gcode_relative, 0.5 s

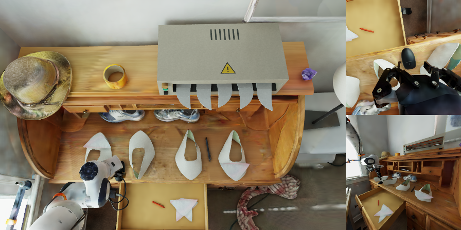R 417 200 210, 10 0 -100, 4 100 0, 80. Camera 335 -145 1435, 34 8 -94, 16 -99 -2

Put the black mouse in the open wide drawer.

G91 G1 X-1.3 Y-1.7 Z-15.1 A-0.2 B-0.2 C2.9 S79.1
